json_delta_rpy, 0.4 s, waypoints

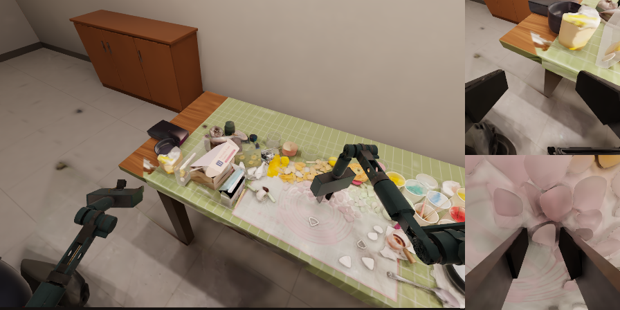R 618 -386 15, -1 0 -100, 30 -95 0, 36. L 607 405 93, 76 1 -66, 0 -100 -1, 80. Base. Camera 105 0 824, 69 0 -73, 0 -100 0

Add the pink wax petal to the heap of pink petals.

{"right": {"position": {"x": 0.0, "y": 2.5, "z": 25.6}, "rotation": {"roll": 0.1, "pitch": -0.1, "yaw": 0.2}}, "left": {"grip": 0.99}}
